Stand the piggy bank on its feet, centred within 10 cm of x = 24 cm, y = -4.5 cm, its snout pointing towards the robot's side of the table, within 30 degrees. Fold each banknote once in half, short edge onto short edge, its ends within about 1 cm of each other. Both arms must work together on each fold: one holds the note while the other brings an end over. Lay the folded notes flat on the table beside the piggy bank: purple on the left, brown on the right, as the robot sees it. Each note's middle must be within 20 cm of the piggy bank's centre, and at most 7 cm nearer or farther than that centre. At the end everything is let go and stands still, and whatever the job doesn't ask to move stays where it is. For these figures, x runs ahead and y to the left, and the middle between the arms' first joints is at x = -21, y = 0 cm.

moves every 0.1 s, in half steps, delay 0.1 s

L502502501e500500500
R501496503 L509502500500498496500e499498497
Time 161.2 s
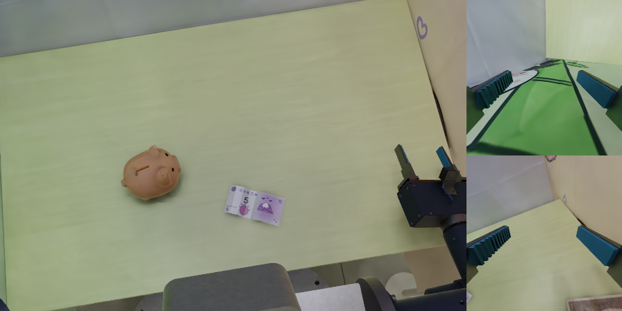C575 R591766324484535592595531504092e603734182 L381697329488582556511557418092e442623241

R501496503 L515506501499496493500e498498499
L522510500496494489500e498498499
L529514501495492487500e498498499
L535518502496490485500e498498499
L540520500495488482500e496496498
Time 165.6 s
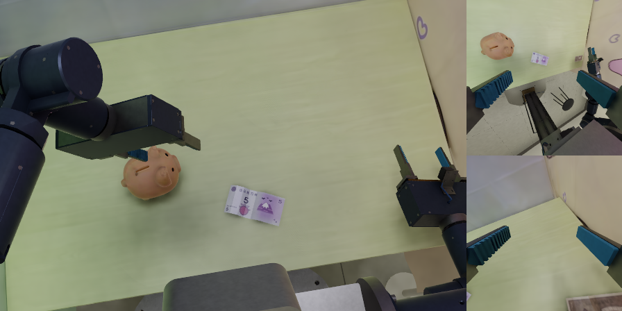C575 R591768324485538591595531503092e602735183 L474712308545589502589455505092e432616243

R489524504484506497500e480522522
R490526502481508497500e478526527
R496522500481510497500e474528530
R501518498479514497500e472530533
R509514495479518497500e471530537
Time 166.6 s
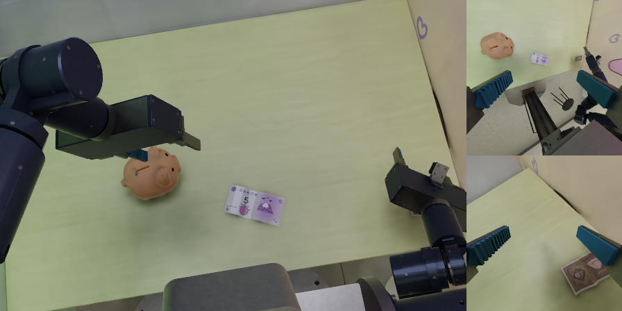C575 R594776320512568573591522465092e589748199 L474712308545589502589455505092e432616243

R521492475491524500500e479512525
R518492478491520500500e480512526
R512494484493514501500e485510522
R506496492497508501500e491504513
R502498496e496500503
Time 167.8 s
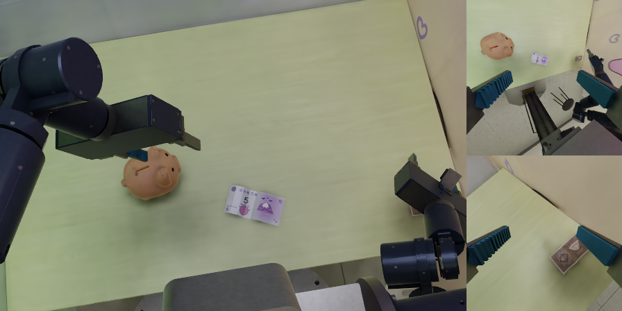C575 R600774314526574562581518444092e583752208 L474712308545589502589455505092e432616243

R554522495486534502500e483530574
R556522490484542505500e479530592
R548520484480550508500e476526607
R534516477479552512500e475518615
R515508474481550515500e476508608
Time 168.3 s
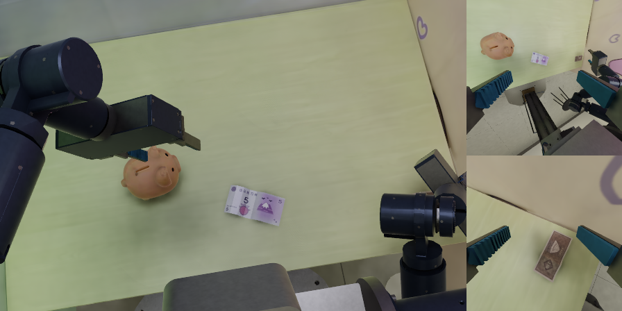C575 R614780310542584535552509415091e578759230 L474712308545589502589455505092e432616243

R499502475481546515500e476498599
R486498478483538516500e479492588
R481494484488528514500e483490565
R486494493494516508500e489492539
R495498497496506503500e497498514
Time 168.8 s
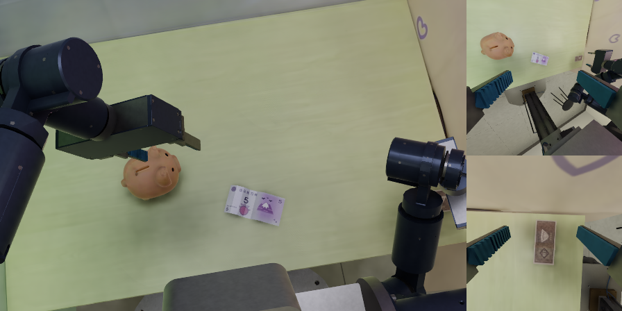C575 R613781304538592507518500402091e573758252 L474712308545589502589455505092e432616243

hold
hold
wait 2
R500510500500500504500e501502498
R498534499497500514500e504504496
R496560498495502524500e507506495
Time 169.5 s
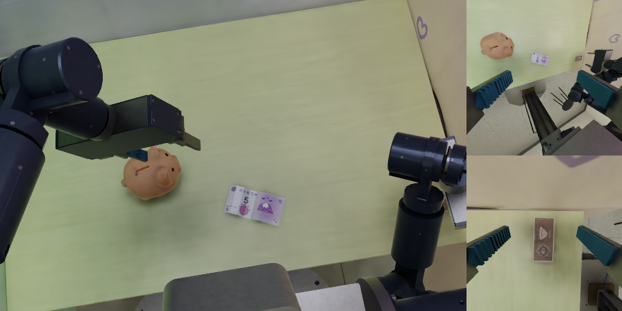C575 R612783303534594504516499401091e573758254 L474712308545589502589455505092e432616243

R494570495495506529500e508506493
R488560496497506528500e507506495
R490538497499504520500e504504497
R496514498500502509500e503502499
hold
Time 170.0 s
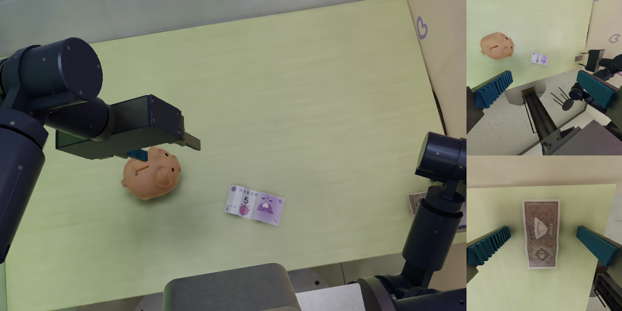C575 R610797302513599501512499401091e574759252 L474712308545589502589455505092e432616243

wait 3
R499502502
R501504503
R502504501
hold
R499502502
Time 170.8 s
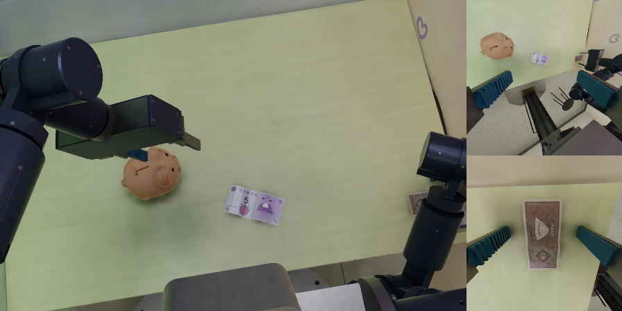C575 R610797302513599501512500401091e574759252 L474712308545589502589455505092e432616243

R499504502
hold
R500502500
R500504500
R500504500
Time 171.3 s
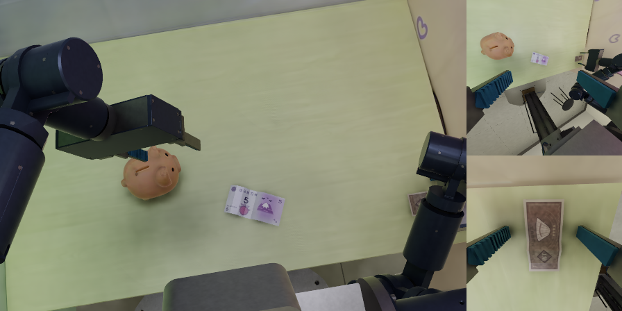C575 R610798303513599501512500401091e574759252 L474712308545589502589455505092e432616243

R500504500
hold
R500500500
hold
R500500500
R500498500
R500496500
hold
R500498500500500500460 L500500500500498500460
R500500500500500500460 L500500500500498500460
R499500502500500500470 L500500500500500500460
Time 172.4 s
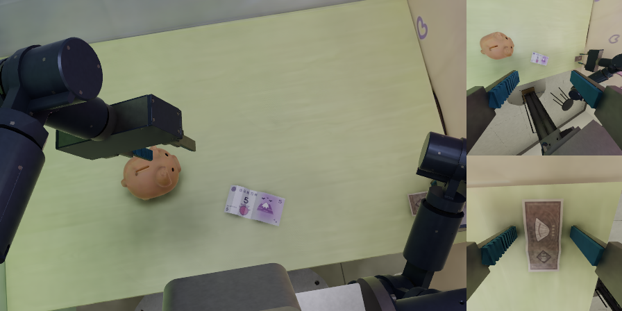C575 R610798303513599501512500401065e574759252 L474712308545589502589455505065e432616243

R499500502500500500488 L500500500500500500468
R500500500500500500495 L500500500500500500484
L500500500500500500495
hold
R500500500500500500506
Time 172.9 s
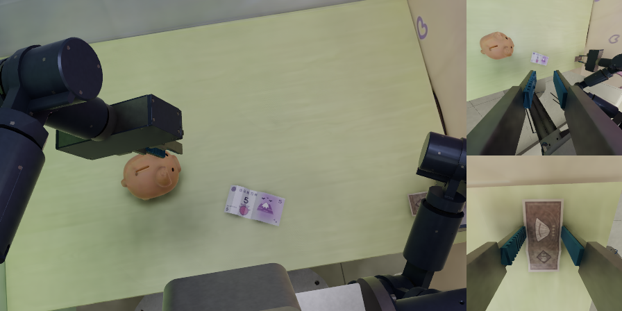C575 R610798303513599501512500401048e574759252 L474712308545589502589455505025e432616243

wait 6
R486484502
R474470503
R455448505
R439430506
R464458505
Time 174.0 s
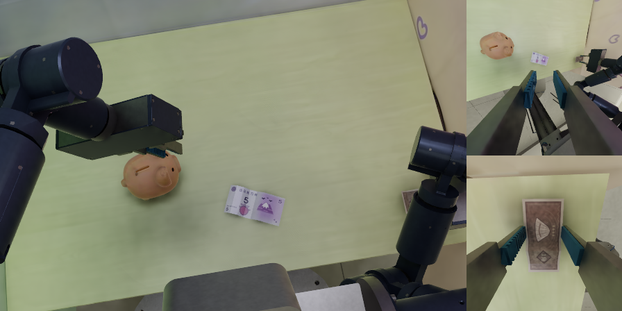C575 R601787303513599501512499401048e571757256 L474712308545589502589455505024e432616243

R492490503
hold
hold
R496500504e500500500
R485500517505500503500e498498499
R468500533510498507500e496498500
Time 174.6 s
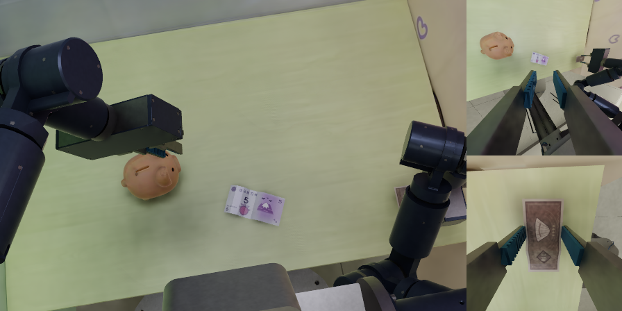C575 R599786305512599503511501401048e568756259 L474712308545589502589455505024e432616243

R447498548514498512500e494496504
R431494559517498515500e491494505
R410488565519498520500e488494505
R391482567518498527500e488492505
R373476562516498530500e488492507
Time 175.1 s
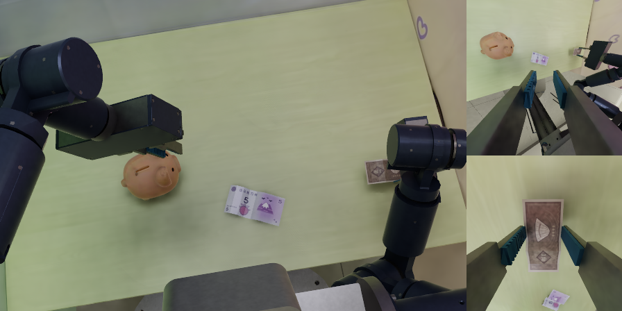C575 R581784319498599517510517402048e567755260 L474712308545589502589455505024e432616243

R356468556516500535500e485492504
R345460544512498539500e485490504
R335452528506496541500e484490505
R330444510501496543500e484490505
R333438491496496545500e485490504
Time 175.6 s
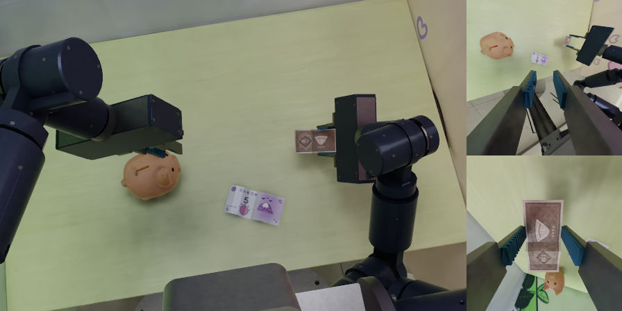C575 R539774331463589527501529404048e563752261 L474712308545589502589455505024e432616243

R339434474492494543500e485490504
R349432459487492540500e485490504
R361430447481492538500e485488504
R380432441480492532500e487490505
R399440439480492528500e488492501
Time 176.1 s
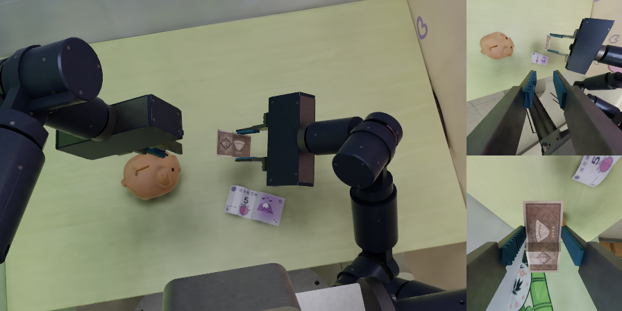C575 R495754320429569512496514401048e559749262 L474712308545589502589455505024e432616243

R417448441481492524500e491494500
R438456449484492519500e493494501
R456468463488494512500e494494504
R475482479493496505500e496496503
R493494492e497498501
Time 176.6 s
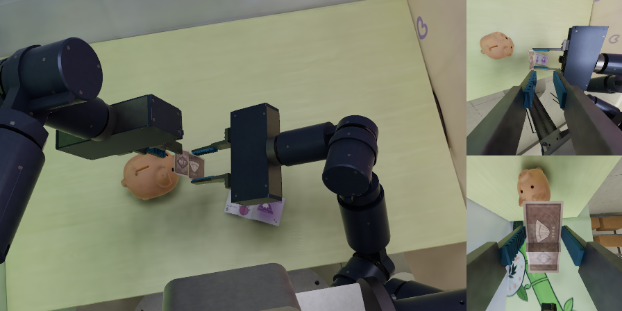C575 R480744309419558500500500400048e557748263 L474712308545589502589455505024e432616243

hold
hold
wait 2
L513526504e501506516
L543584508501506498500e505524549
L566620501500510496500e508540571
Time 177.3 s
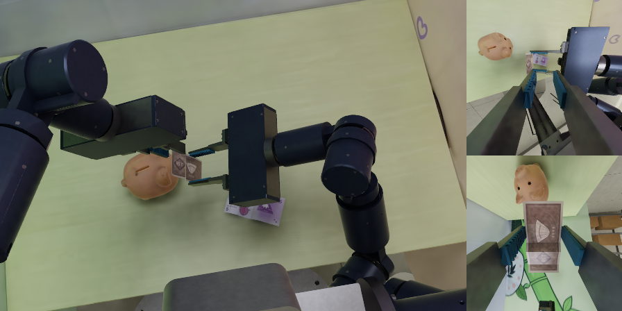C575 R479743308419558499501500400048e556748263 L476717309545589502589455504024e432617245

L556596494499506497500e507536557
L525542494e504516524
L505508498
hold
hold
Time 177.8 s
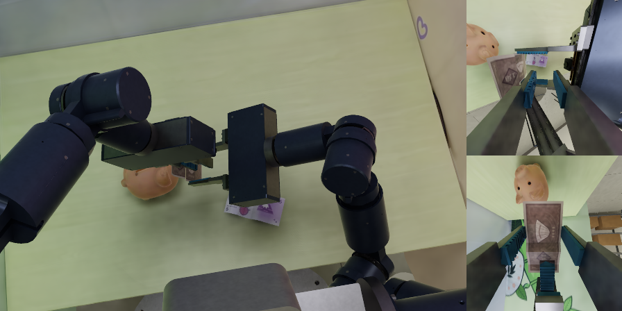C575 R479743308419558499501500400048e556748263 L485733307547588500588453501024e433622255

hold
L480512504e488502512
L447534507e468504529
L444536506e465506530
L474518503e484504514
L496504500
hold
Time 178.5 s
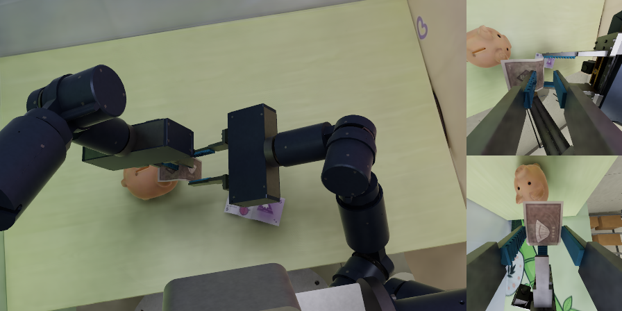C575 R479743308419558499501500400048e556748263 L476738309547588500588453501024e428623259

hold
hold
L504506500e502506505
L513520502e507512512
L516524499e509516513
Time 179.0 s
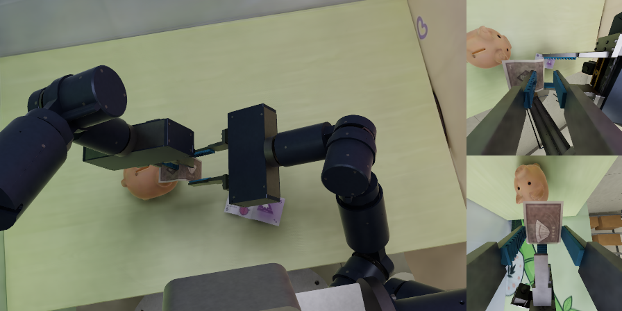C575 R479743308419558499501500400048e556748263 L477739309547589501589453501024e428623259

L510512498e505508507
hold
hold
hold
hold
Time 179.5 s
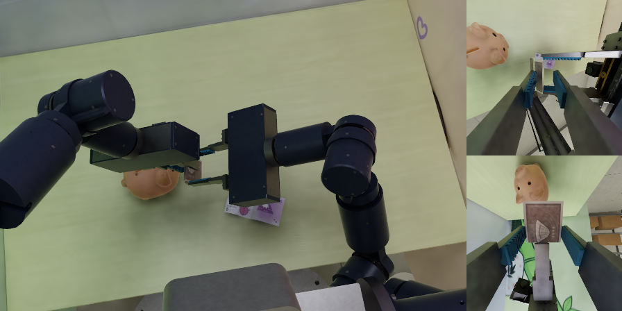C575 R479743308419558499501500400048e556748263 L478741309546589500589454501024e430625261

L508516502e504512511
L529546501e517530524
L532552498e522534524
L516526499e512518512
L503506499
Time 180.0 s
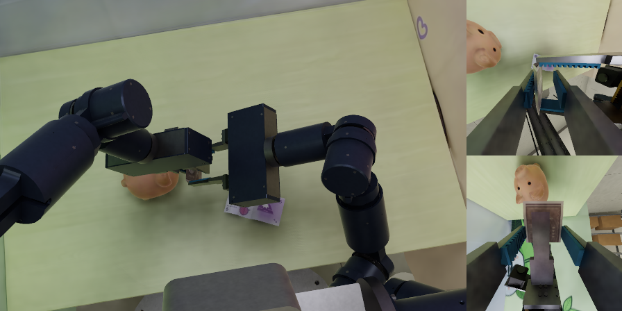C575 R479743308419558499501500400048e556748263 L483749309547588500588453501024e432629264

hold
hold
hold
L500500500500500500476
L500500500500500500476
L500500500498500499494
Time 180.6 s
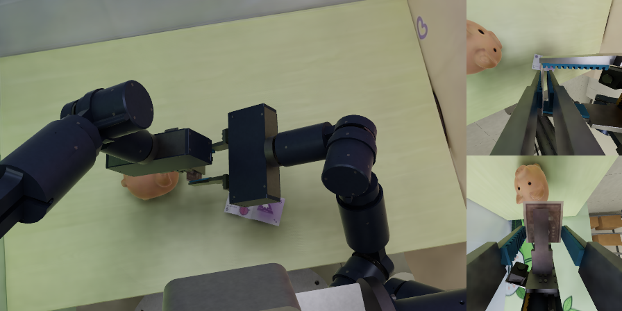C575 R479743309419558500501500400048e556748263 L483750309546589501589454500003e432630264

hold
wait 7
L504498500
L507496499
L507496499
L506496501
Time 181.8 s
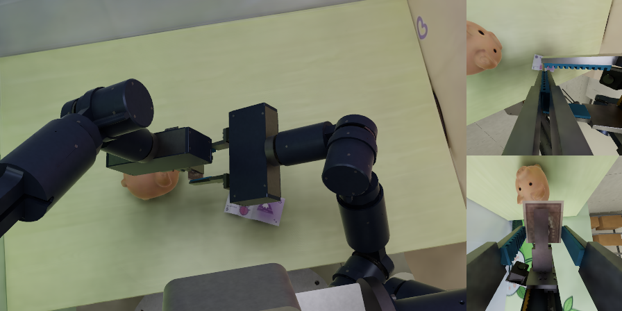C575 R479743309419558500500500400048e556748263 L483750309546589500589454501001e432630265

L507496499
L507498499
L504498500
hold
hold
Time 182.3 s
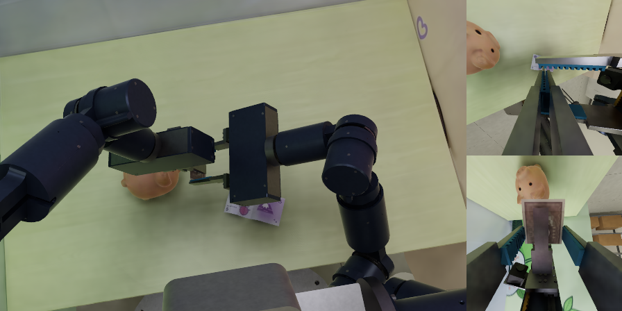C575 R479743309419558500500500400048e556748263 L484749309546589500589454501001e432629264

hold
L501498498500500500531
L501498498500500500531
L487478498500500500515
L476458499
L470446503
L468440502
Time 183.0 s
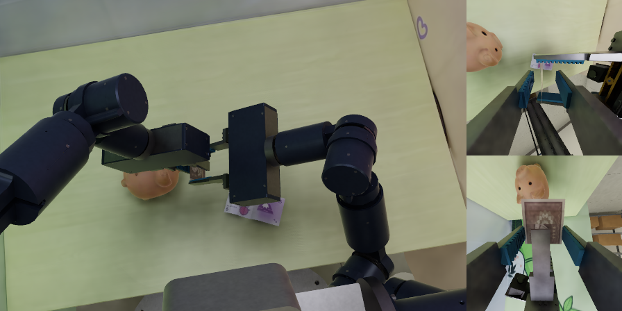C575 R479743309419558500500500400048e556748263 L482743309547588500588453501031e431626261

L473420500
L478400500
L490392502
L502392501e514476449
L503440499e518490469
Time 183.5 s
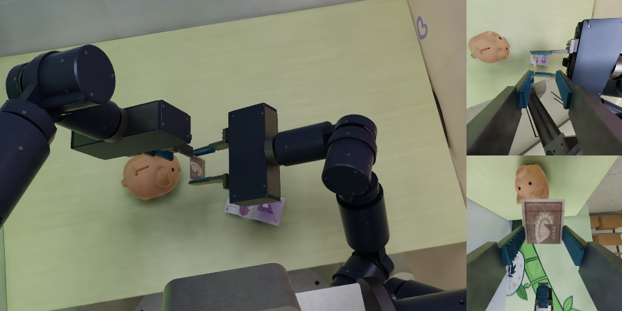C575 R479743309419558500500500400048e556748263 L477719309547588500588453501031e427617252

L498486499
hold
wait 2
R501510503502498496500e503500504
R504540506503494484500e512500521
R513576513507488468500e524500541
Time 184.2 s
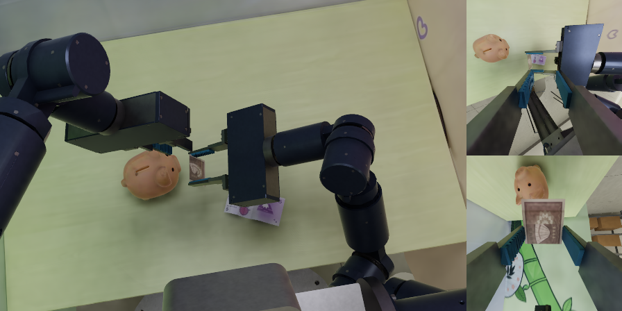C575 R479747309422562498503501400048e558747266 L477713309547588500588453501031e428616248

R532608529511484454500e534496557
R559628547511486445500e542492568
R592638563510488438500e549486573
R623634581510492434500e552480575
R647614590507498436500e551474572
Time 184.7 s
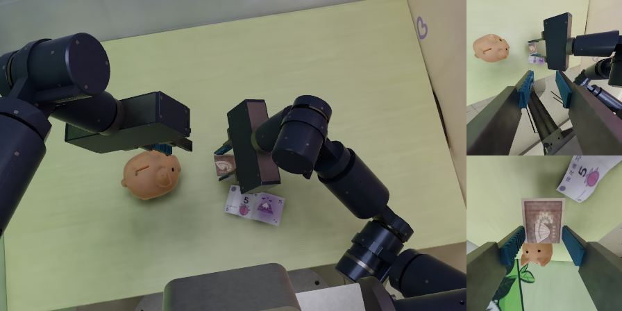C575 R498781322465593498518504402048e568744282 L477713309547588500588453501031e428616248

R658590591504502442500e549472564
R650564581502506450500e541474552
R623538563503508462500e532478538
R574518536502504479500e521488521
R529506514501502494500e507496508
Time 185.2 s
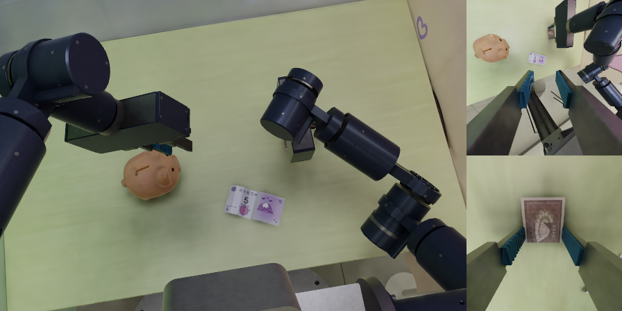C575 R531797340503600501515500401048e578739295 L477713309547588500588453501031e428616248

R505500503
hold
hold
hold
R500500500500500500528
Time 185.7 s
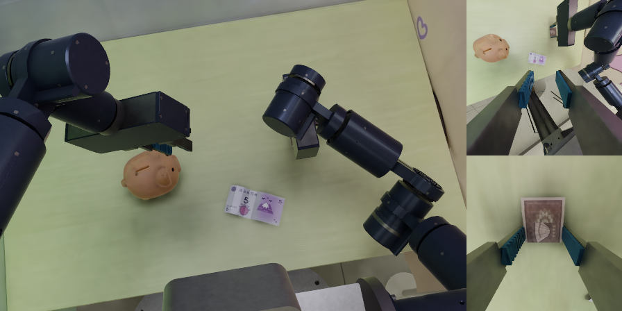C575 R534797341505600501515500401048e579738296 L477713309547588500588453501031e428616248

R498498499500500500528
R495482491500500500512
R493466483
R487436471
R482412460
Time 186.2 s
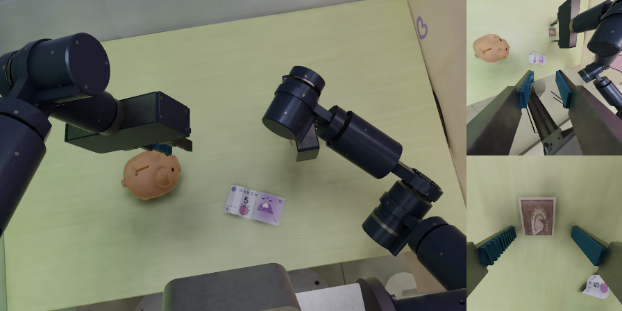C575 R533792338506600501515500401076e578738296 L477713309547588500588453501031e428616248

R487446476
R496488496
hold
hold
R496502494500502500500e499502497
R485508477503508504500e502516483
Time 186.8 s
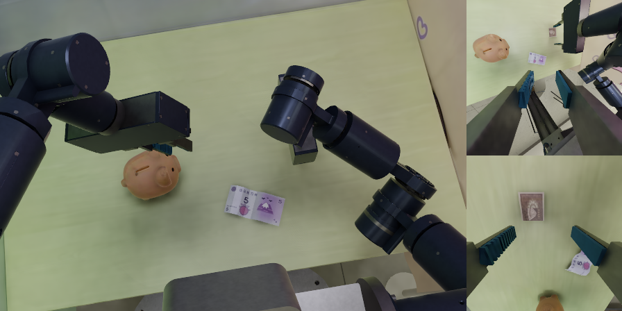C575 R530782334505600501515501401076e575737295 L477713309547588500588453501031e428616248

R473512455506516510500e505534467
R464516433507524517500e509546451
R457512416505528522500e512550439
R456506405502528523500e511548436
R457498403498528526500e510544434
